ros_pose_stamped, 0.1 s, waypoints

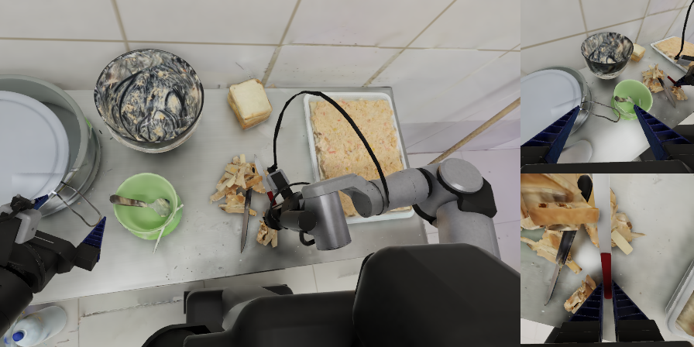R 254 -18 17, 19 9 -98, 41 -91 -1, 16. L 238 411 236, 74 -32 -59, -39 -92 1, 103. Camera 152 213 860, 23 -21 -95, -5 -98 21
right_pose: {position: {x: 0.2536, y: -0.0181, z: 0.0170}, orientation: {x: -0.972, y: -0.210, z: -0.102, w: 0.025}}
right_gripper: {position: 0.0157}
left_pose: {position: {x: 0.2379, y: 0.4108, z: 0.2364}, orientation: {x: 0.874, y: -0.174, z: 0.444, w: 0.096}}
left_gripper: {position: 0.1034}

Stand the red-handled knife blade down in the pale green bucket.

right_pose: {position: {x: 0.2431, y: -0.0276, z: 0.0770}, orientation: {x: -0.981, y: -0.192, z: -0.009, w: 0.004}}
right_gripper: {position: 0.0000}
